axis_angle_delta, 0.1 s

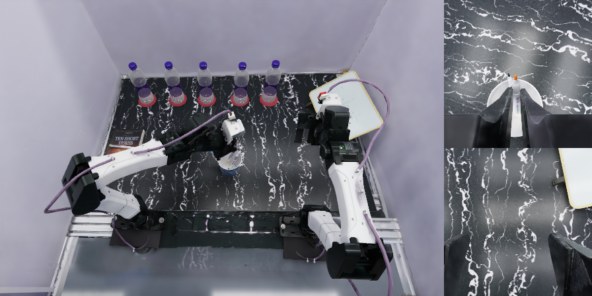R 276 -296 227, 81 2 -59, 2 -100 0, 90. L 218 -34 205, 36 -80 -48, -93 -37 -6, 9. Camera -214 -38 958, 49 5 -87, 6 -100 -3

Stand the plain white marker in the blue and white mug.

right position: 0.0 0.0 0.0; rotation: 0.10 0.65 0.75 0.1; gripper: 9.1
left position: 0.0 0.2 -2.8; rotation: -0.75 -0.64 -0.18 1.2; gripper: 0.0
